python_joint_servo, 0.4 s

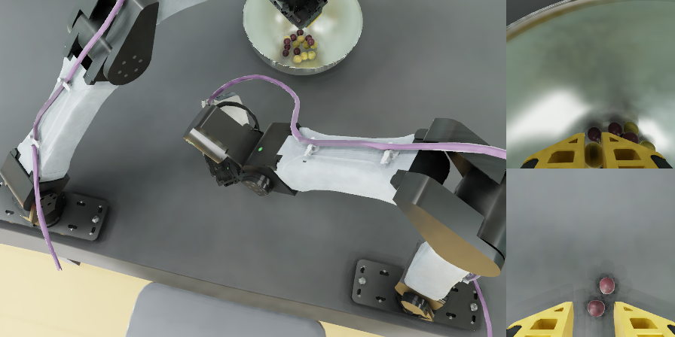R joints 73 97 53 -20 16 33, 154 30 44, 38 32 -87, 59 -81 -4, 23. L joints -38 137 118 -45 0 1, 448 -40 63, 35 -27 -90, -63 -77 -1, 7. Camera -157 -78 858, 34 7 -94, 23 -97 0
right.servo_j([1.266, 1.686, 0.917, -0.345, 0.271, 0.579])
right.gripper.move(0.023)
left.servo_j([-0.660, 2.387, 2.061, -0.788, 0.005, 0.024])
left.gripper.move(0.007)

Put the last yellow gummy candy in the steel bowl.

right.servo_j([1.270, 1.706, 0.912, -0.323, 0.285, 0.585])
right.gripper.move(0.024)
left.servo_j([-0.658, 2.414, 2.077, -0.839, 0.011, 0.036])
left.gripper.move(0.002)
